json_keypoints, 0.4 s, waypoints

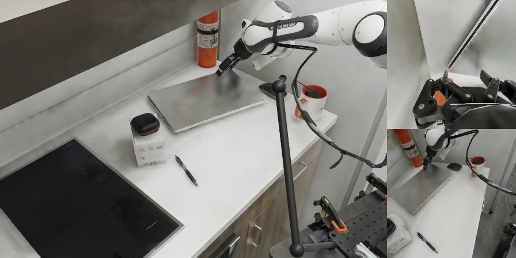R 865 1 34, 43 34 -84, -43 89 15, 83. Camera -166 723 812, 66 -38 -65, -50 -87 0
{"arm": {"points": [813.7, -40.2, 134.7, 886.9, -45.0, 26.7, 842.9, 46.7, 41.7]}}

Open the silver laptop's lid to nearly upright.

{"arm": {"points": [807.6, -23.2, 149.0, 878.6, -25.1, 39.5, 834.6, 66.0, 57.6]}}
